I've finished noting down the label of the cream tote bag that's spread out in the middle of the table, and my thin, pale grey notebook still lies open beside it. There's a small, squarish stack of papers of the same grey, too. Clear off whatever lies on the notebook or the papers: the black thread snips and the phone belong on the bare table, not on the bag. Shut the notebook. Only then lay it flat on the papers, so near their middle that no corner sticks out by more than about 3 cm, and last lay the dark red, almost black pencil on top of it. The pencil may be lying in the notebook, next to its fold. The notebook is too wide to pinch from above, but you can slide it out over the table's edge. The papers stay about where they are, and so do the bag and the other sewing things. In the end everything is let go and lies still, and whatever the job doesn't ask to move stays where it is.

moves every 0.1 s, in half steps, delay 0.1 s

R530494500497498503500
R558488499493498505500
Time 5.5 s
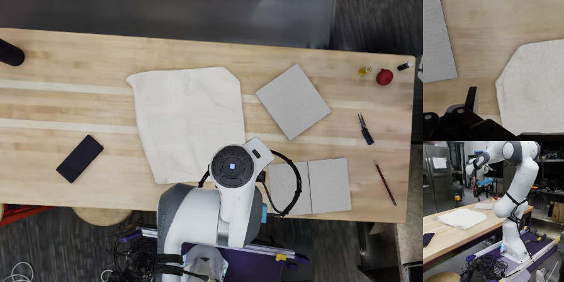C592 R523692225514597483402516511089e494598121

R586480497492496506500
R579480499490496505500
R584478500487496505500
R586476500487494505500
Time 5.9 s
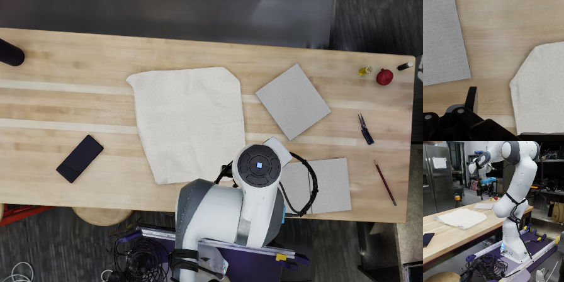C592 R532691224511598481402513511089e495598123

R595472500485494505500
R578476500487494505500
R581476500487494505500
R586476500486494506500
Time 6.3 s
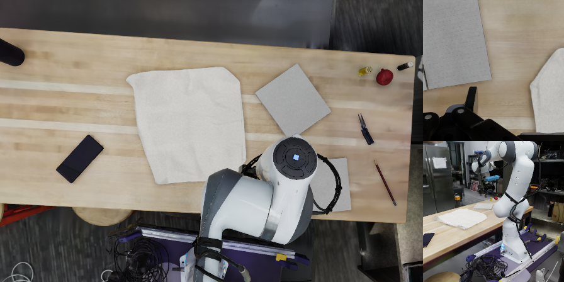C592 R544689224509597477401511509089e498597128

R598474499485494505500
R581476500487496505500
R584476500487496505500
R586476500485494505500
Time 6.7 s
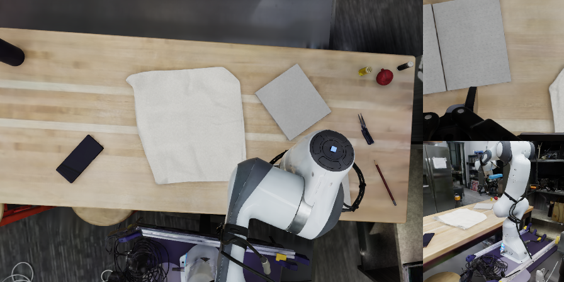C592 R555686224506596474401508507089e501597135

R598472499485494505500
R581476500487494505500
R584476500487494505500
R588476499486494506500
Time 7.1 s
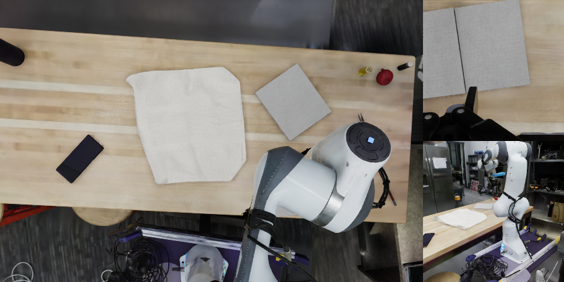C592 R566684224504595470400506505089e504597142

R593472498485494505500
R582476499487496505500
R575478501487496505500
R564480501487496505500
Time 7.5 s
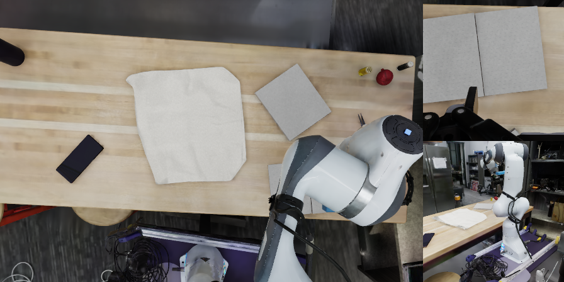C592 R578681223502594466400504503089e508599149

R558480501489494503500
R551482500490496505500
R544482499492496503500
R538484500492496503500
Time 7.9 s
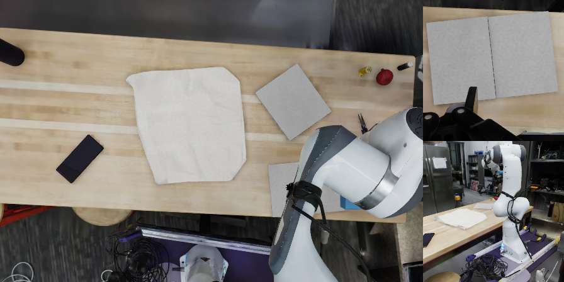C592 R585680223501593463400502502089e511600154

R534484498493496502500
R531486498493498502500
R530486497493498502500
R531486496494498503500
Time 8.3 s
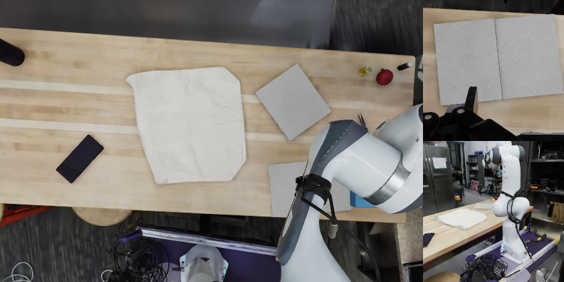C592 R588679224501592461400501501089e513601157

R525488496494498503500
R520488496
R511490497
R508490497
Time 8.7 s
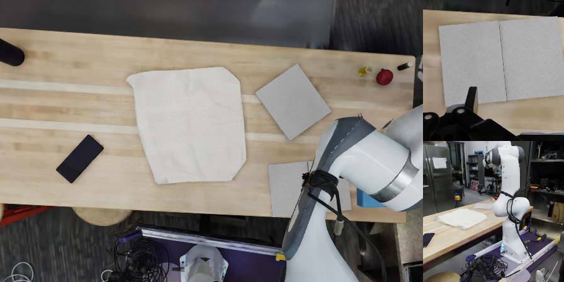C592 R591679224500592460400501501089e514602159

R506490497
R506492497
R507492498
R507496498
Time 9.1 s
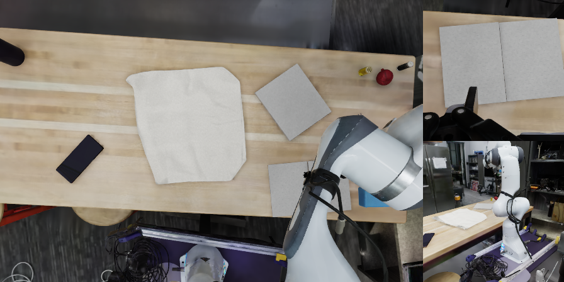C592 R591678223500591459400500501089e515603160

R504498498
hold
hold
hold
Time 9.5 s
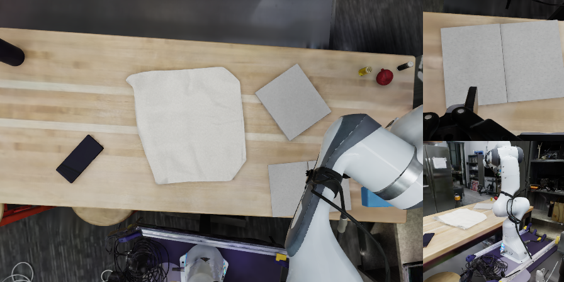C592 R592677223499591459400500501089e515603161

hold
R497518506504514496493
R498538511508530494493
R495556517512544492488
R493570526518552492494
R489576527521556492488
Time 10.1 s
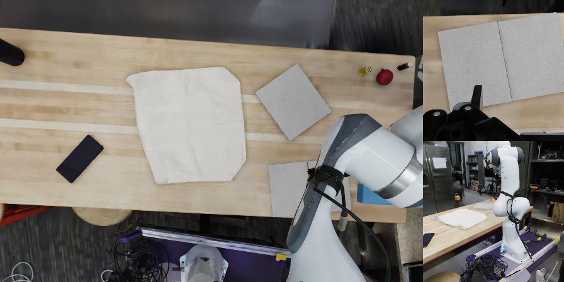C592 R592681224497592460401502512078e516603161

R489576527522558490494
R486572528522560490488
R484572526522560490494
R484570526521560492487
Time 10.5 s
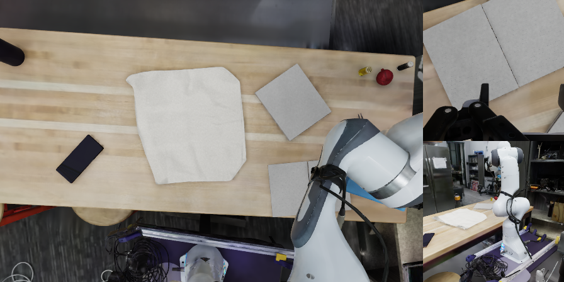C592 R593691227493595468407505537066e517604162

R483570525521560492492
R483570525521560492487
R483570525521560492493
R483570525521560492488
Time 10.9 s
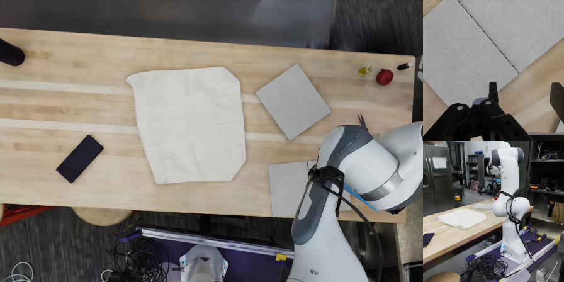C592 R592700231490597478421506561051e517604162

R481568524521560492493
R483568522521560492489
R481566521521560492493
R481566521521562492489
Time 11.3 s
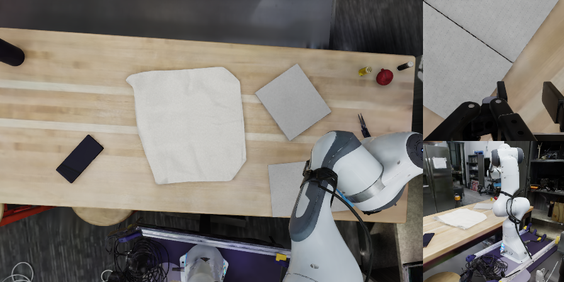C592 R592710234491599488439504579038e517604162

R481564521521562492493
R480560519521558492489
R478554518519552493493
R477546517517544496495
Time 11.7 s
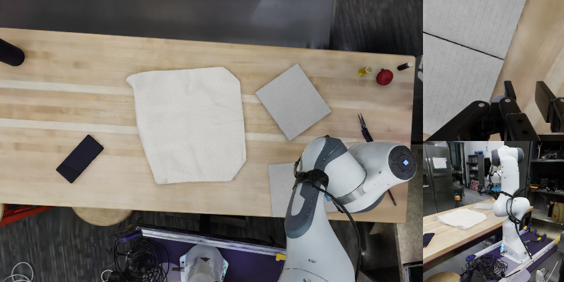C592 R592719236494600498462500593024e517604162

R478532512513532498500
R481526512513528498494
R484522512511526497494
R484522512510526498495
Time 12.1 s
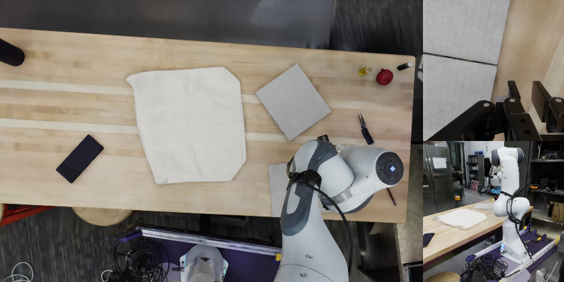C592 R592723238496600503475496597018e517604162

R482524511510526498500
R482526511510526498500
R482526511510526498500
R483520509510522498500
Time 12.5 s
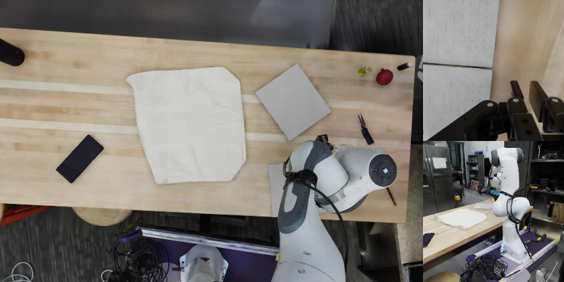C592 R592726239498600505483494598015e517604163

R482514508508516500500
R483508506507512501500
R485506505507512501500
R485504505507510501500
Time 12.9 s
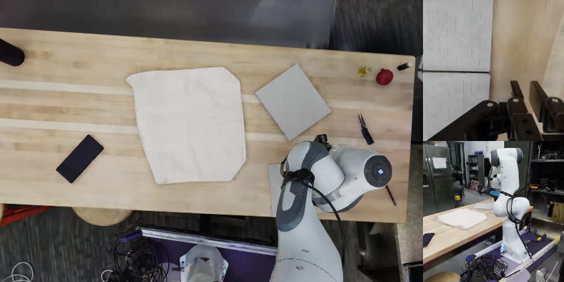C592 R591728239499600507487493599015e517604163

R485506505506510500500
R485504502504508501500
R487500499
R493496499
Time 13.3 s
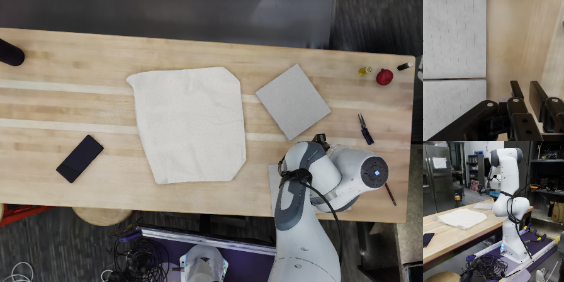C592 R590729240499600508491492599015e517604163

R497494497
R498492496
R498494496
R500496497
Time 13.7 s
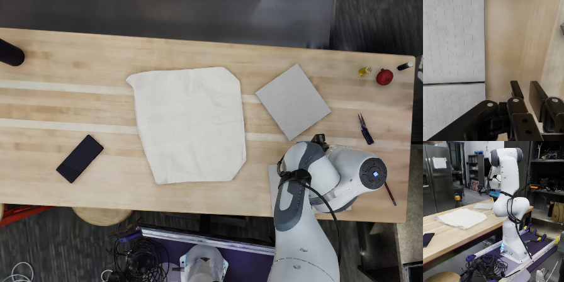C592 R590729240499600509492491599015e517604163

hold
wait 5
R500506497
R500512497
R500514497
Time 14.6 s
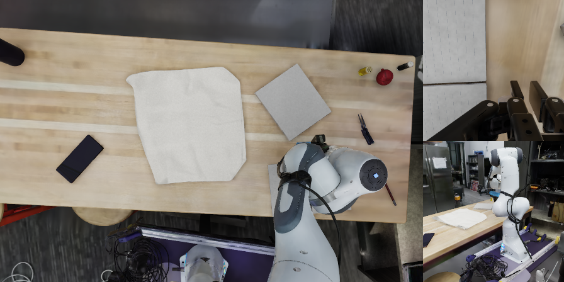C592 R589728240498600509492490599015e516604162

R500518497
R501520499
R503520500
R504522501
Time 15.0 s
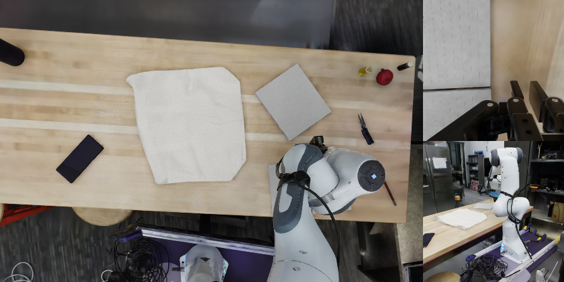C592 R588730238498600509493491599015e516604162

R506522503
R506522505
R507524507
R507524507
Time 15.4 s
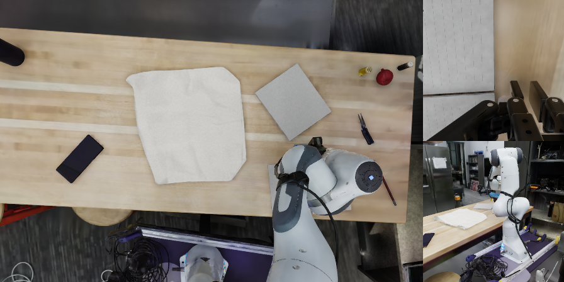C592 R588731238498600509493491599015e516604163

R509524508
R509524508
R508524510
R506524508
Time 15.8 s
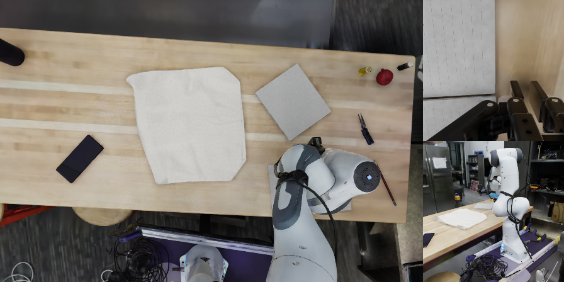C592 R588733238498600509493491599015e517604164

R506524508
R506524508
R506524508
R506526508
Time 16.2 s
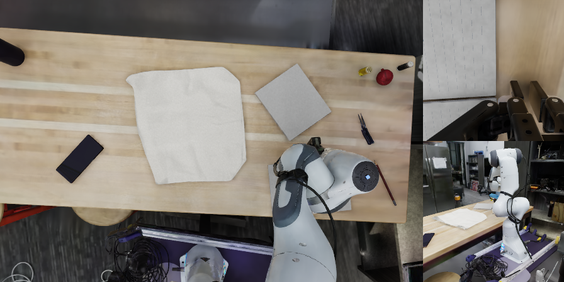C592 R588734238498600509493491599015e517605164

R505530507
R505534507
R500500500500500500500
hold
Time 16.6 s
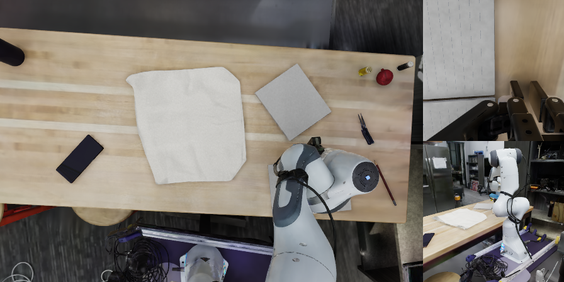C592 R588734238498600510493490599015e517605164

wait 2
R508500483
R515498465499500499500
R522500449499506499500
R527500438500510497500
R527500435500510497500
R525500439500510497500
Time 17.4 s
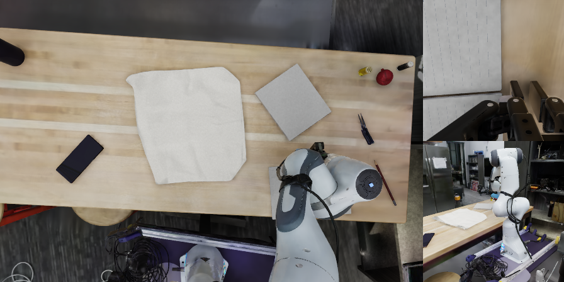C592 R591734233498600510497490599015e517604162

R520500448499508499500
R514500464
R513500468499504499500
R511500473
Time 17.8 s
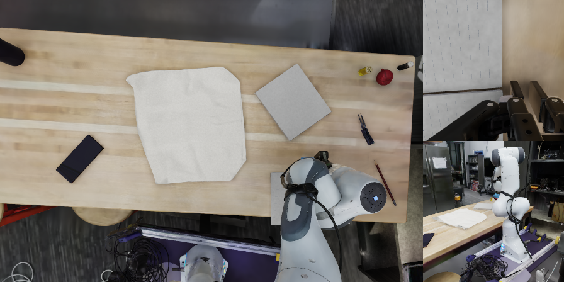C592 R593734227499599510502490599015e517603160

R514500472500504497500
R516500471
R516500471498506496500
R514500470498506496500
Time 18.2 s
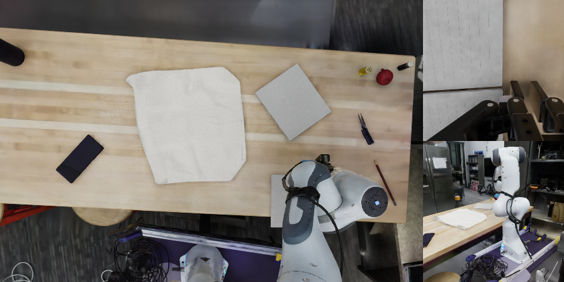C592 R594734224499599510504490599015e517603159

R512500475
R509500481
R508500485
R508500488
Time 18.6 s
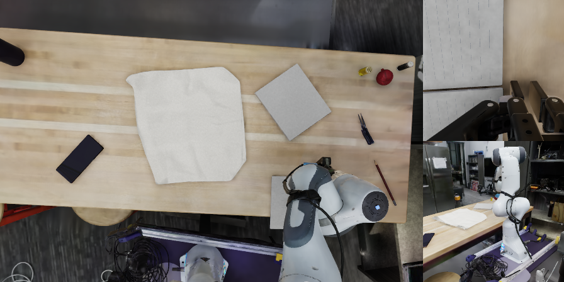C592 R595734222499599511506490599015e517603158

R507500490
R504500493
hold
hold
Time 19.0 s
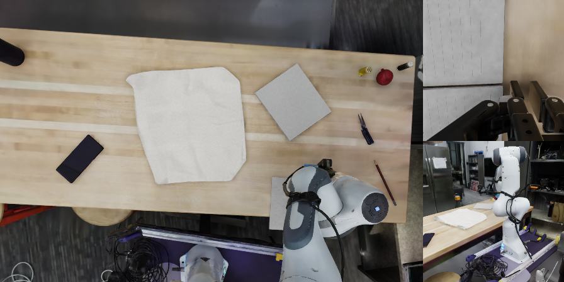C592 R596734220501600510507490599015e517602157

R499498504
R499498504
R499498504
R499498504
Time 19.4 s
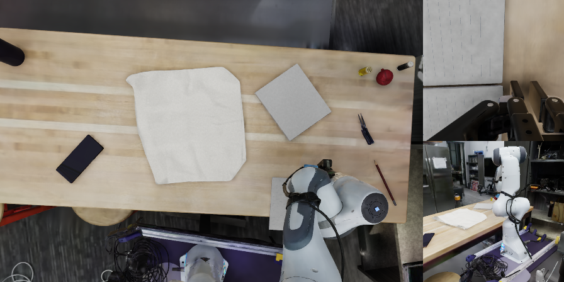C592 R596734220501600509506491599015e517602157

hold
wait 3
R504470501502506504500
R507442501503514506500
R511442488506528511508
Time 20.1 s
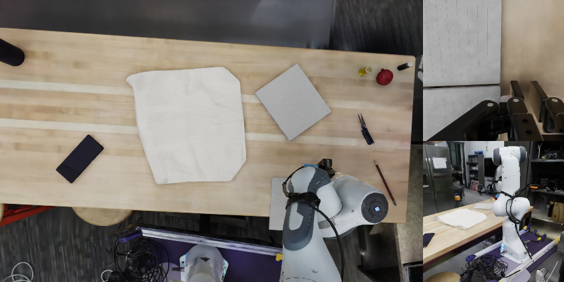C592 R596733221501599510508490599015e517602156

R512450475508538518508
R512468460508546521511
R512482454511550524505
R509488457513552525509
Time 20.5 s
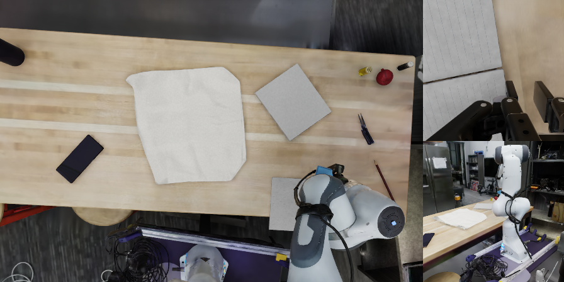C592 R599726217498599514527487595026e516600151

R507490460514552523505
R504490460514552523509
R502488462514552523505
R502488462515552525510
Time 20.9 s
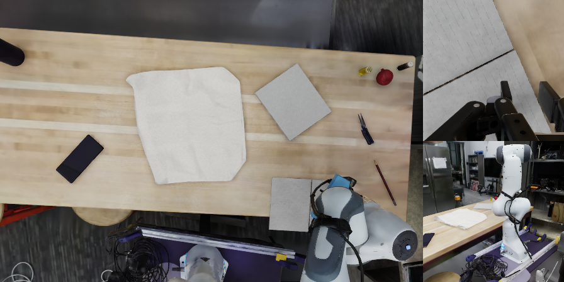C592 R602725210494598520552486584035e516600148

R502486462515552525506
R502486462517554523510
R502486462517554523505
R501488463517554523508
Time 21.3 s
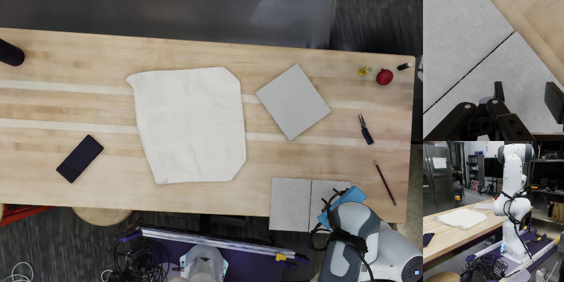C592 R604724203492596527574487566047e516599145

R501488463517552523505
R501488466517552523509
R503488467517554523505
R504488466518552527508
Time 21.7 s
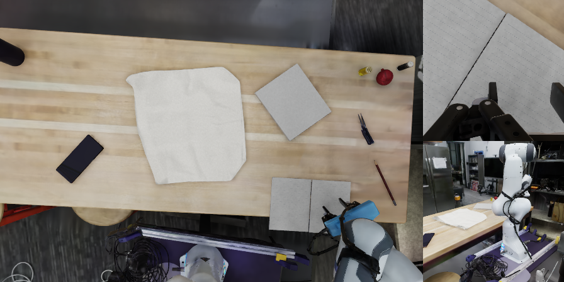C592 R606723196492593535590492544057e516599142

R502488464521548530500
R505488462523544534508
R508488461523542537500
R514488461523542540507
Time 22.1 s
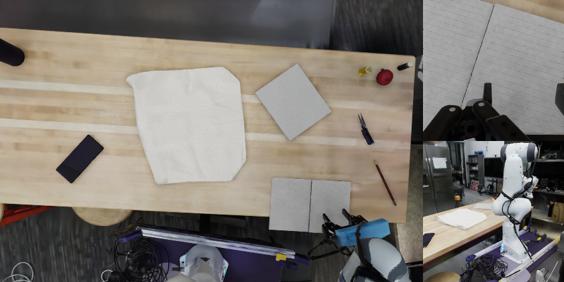C592 R606722189489589544598502521065e516599140

R522490464523542540500
R528494463522540539506
R531498466520540540500
R532502464519540539507
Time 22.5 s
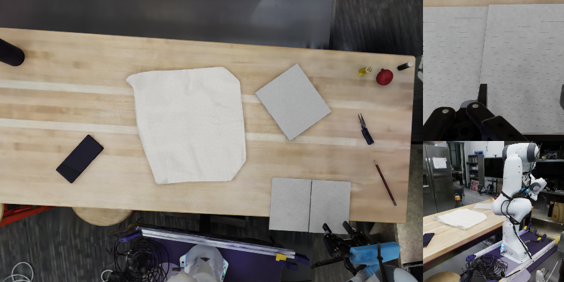C592 R605721181483581557598520501072e518599139

R535502464519540539500
R535502464519540539507
R536502463520540537500
R536502463520540537507
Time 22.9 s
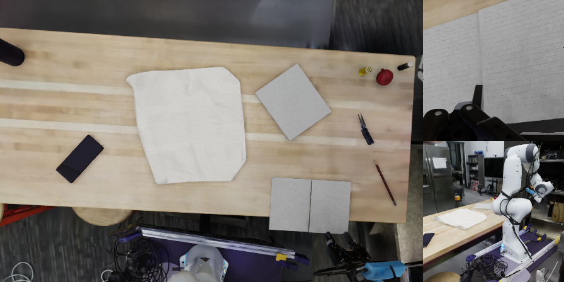C592 R606721174480571567591539485080e524601141

R538504461520540537500
R538512464519538539506
R538518467519538539500
R537544474516534536500
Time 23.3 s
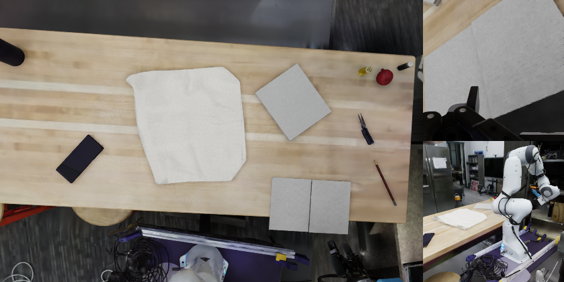C592 R608721168482561577577558473087e531604142

R536566478513528536500
R533576500511522532500
R531578517509518529500
R530558524507512519500
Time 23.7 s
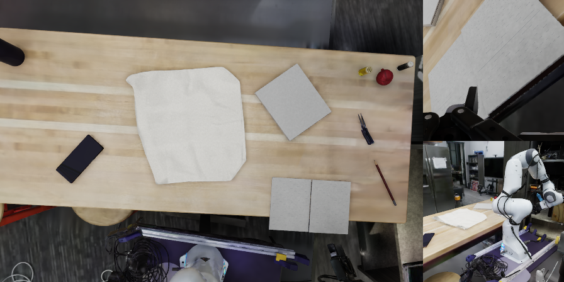C592 R608729165483552584560572467089e541610145

R527536535505506510500
R526514540503504503500
R525502541
R524498533
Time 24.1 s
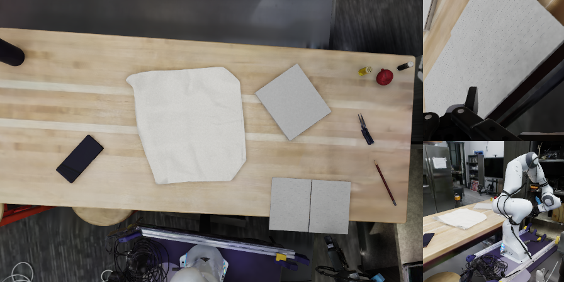C592 R608735169481550585554577466089e547614148

R523498531
R524500530
R523500531
R521500530501504496500
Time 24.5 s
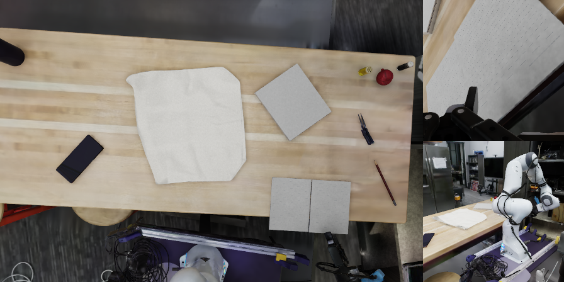C592 R608735172481549585554578467089e547614149

R520502532501504496500
R520502532498506496500
R520502526498506496500
R519502520498506496500
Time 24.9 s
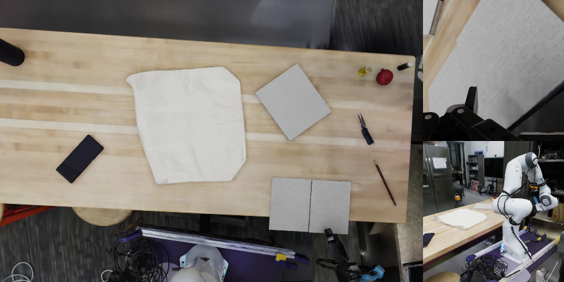C592 R608735175480549585553578468089e546614150

R519500515500506494500
R519500512500506494500
R520500510500506494500
R520500510500506494500
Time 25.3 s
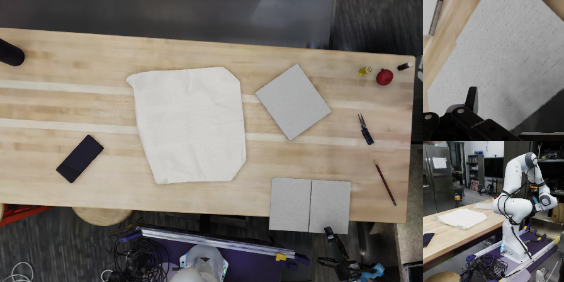C592 R608735176480549585554578468089e546614151

R516500509498506496500
R510500507
R503500503
hold
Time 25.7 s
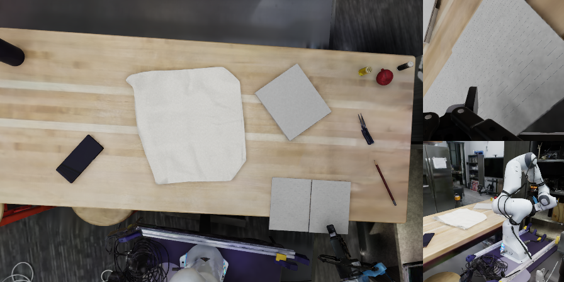C592 R610735177483550585554577466089e546614151

R498496496
R498496496
R500496497
hold
